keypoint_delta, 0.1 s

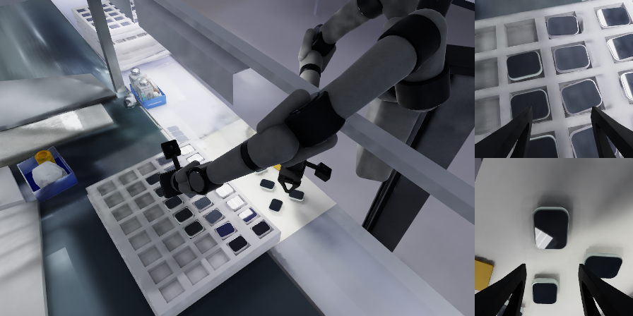R 163 809 681, -1 100 -1, -34 -1 -94, 49. L -177 737 637, -32 70 63, 90 1 44, 55. Camera 846, 0 71 70, 100 0 0

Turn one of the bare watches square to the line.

R487501507504500506498501498 L521496475510500498513499514
